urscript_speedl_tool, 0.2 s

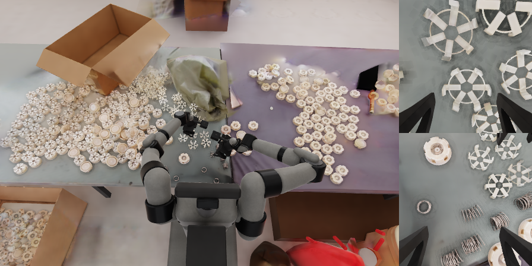R 99 1091 570, -54 82 21, 36 0 93, 77. L -39 1188 740, 18 98 -4, -24 0 -97, 66. Camera 1233, 0 85 52, 100 0 0

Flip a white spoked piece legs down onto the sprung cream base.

speedl(in_tool([0.000, 0.000, 0.000, 0.00, 0.00, 0.00]), a=5) # right
rq_move(37) # right
speedl(in_tool([-0.017, 0.000, 0.042, 0.00, 0.00, 0.00]), a=5) # left
rq_move(67) # left
